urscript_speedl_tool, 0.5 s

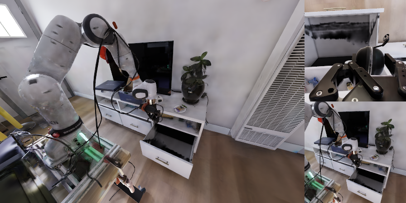R -36 579 652, -1 100 5, -86 -4 51, 60. Camera 1121, -4 54 84, 100 7 0

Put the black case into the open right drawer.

speedl(in_tool([0.045, 0.001, 0.107, 0.03, 0.12, 0.08]), a=5)
rq_move(197)
